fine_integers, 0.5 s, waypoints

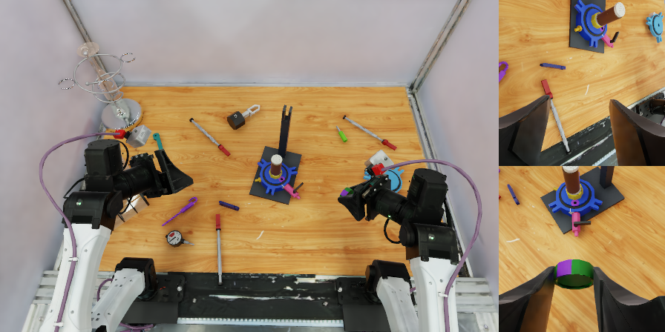R 192 -214 216, 66 64 -40, 67 -74 -6, 38. L 210 196 253, 64 -56 -52, -20 -78 59, 55. Camera -163 7 962, 50 3 -86, 2 -100 -2
19159,-21450,21612,-21721,-7971,-13831,3763,20970,19627,25251,22778,593,9430,5529

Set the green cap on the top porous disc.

21035,-14415,29612,-16051,-8531,-15677,0,21147,9629,30251,18276,2088,6126,5602
